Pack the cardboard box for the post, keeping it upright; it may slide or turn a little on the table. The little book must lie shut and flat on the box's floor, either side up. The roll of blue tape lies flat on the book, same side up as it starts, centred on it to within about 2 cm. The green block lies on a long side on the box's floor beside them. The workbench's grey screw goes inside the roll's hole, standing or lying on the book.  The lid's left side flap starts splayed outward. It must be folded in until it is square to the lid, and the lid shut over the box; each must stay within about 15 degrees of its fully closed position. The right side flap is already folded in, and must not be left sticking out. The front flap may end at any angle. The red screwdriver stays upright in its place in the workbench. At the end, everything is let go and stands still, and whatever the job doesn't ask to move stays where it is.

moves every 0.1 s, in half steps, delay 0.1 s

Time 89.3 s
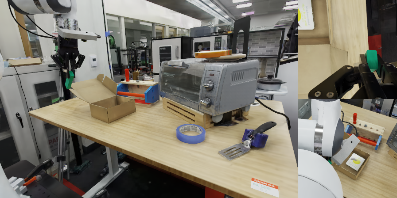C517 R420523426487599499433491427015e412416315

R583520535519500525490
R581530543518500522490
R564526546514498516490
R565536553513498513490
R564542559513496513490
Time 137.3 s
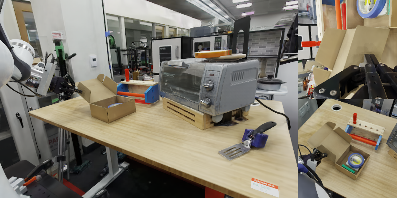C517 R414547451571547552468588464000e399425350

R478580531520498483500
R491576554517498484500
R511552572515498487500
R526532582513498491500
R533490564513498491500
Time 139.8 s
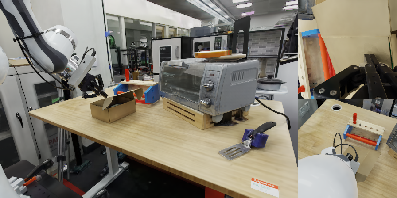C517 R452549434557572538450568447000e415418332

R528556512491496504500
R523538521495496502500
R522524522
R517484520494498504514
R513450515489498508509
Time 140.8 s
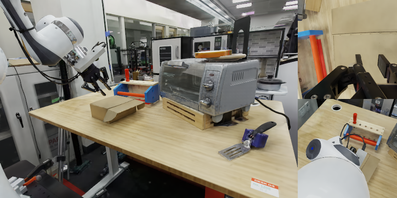C517 R453541434546585526441551437033e417417326

R496440482487496507540
R501480489493498501538
R504504493494500499529
R504512496494502499521
R506510496494502499512
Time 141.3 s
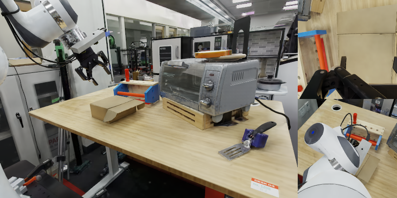C517 R452530432541588523440545434077e417417314

R506506501
R504502504
R505498507
R504496509
R504496509
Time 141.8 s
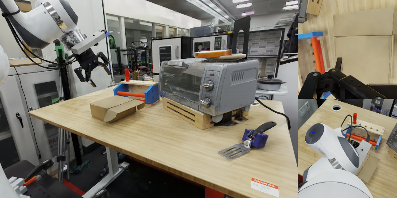C517 R453531431541589520440543433085e418417314

R504496506
hold
hold
hold
hold
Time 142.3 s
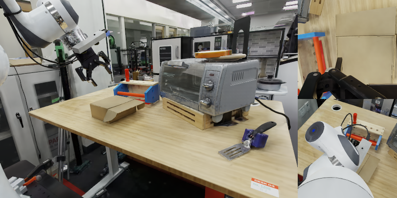C517 R453530432542589520440544433085e418417315

hold
hold
hold
hold
hold
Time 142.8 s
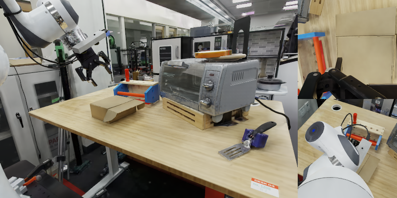C517 R453530432542589520440544433085e418417315

hold
hold
hold
hold
hold
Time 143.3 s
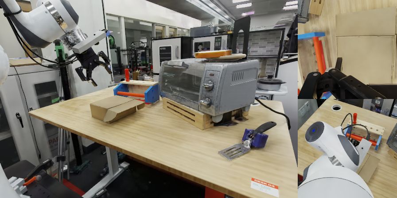C517 R453530432542589520440544433085e418417315

done
